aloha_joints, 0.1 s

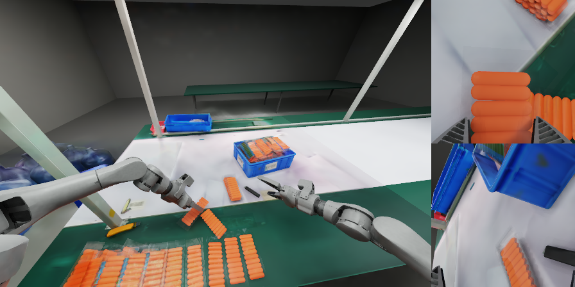R joints -85 -49 12 -112 109 -29 -4, 489 -224 159, 72 52 -45, -14 -53 -84, 119. L joints 18 70 54 -119 -85 57 7, 412 141 77, 17 -41 -90, -61 -76 23, 60. Base. Camera 54 24 733, 83 3 -56, 2 -100 -2
[0.311, 1.217, 0.951, -2.076, -1.484, 0.993, 0.126, 0.50, -1.476, -0.852, 0.208, -1.955, 1.903, -0.515, -0.062, 0.99, 0.000, 0.000, 0.000]

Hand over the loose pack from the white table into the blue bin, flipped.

[0.310, 1.217, 0.914, -2.041, -1.651, 0.971, 0.131, 0.45, -1.476, -0.852, 0.208, -1.955, 1.903, -0.515, -0.062, 0.99, 0.000, 0.000, 0.000]
